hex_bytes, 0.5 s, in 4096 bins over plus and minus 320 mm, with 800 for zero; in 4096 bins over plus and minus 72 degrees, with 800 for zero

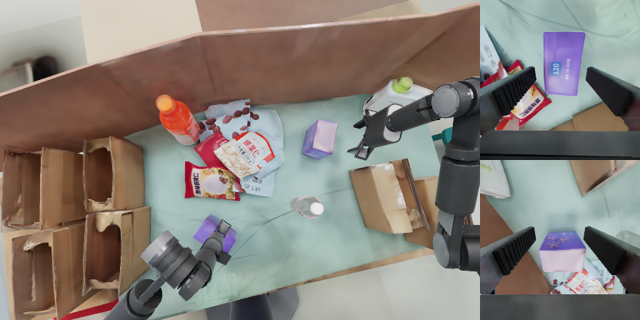R 347 716 148, 0 100 1, -28 1 -96, 73. L -73 743 -150, 0 100 0, -55 -1 -84, 75. Camera 868, 0 99 12, 100 0 0

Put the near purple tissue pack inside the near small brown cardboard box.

80080080080080080000F7F77F7879802800801000
